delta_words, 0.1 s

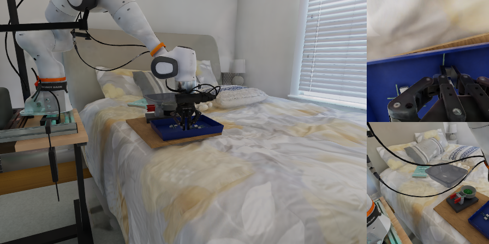R 12 299 989, 1 100 2, -98 2 -21, 15. Camera 344, 0 25 97, 100 0 0

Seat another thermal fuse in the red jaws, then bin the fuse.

R left 11 up 32 away 3 tipaway 0 close 15
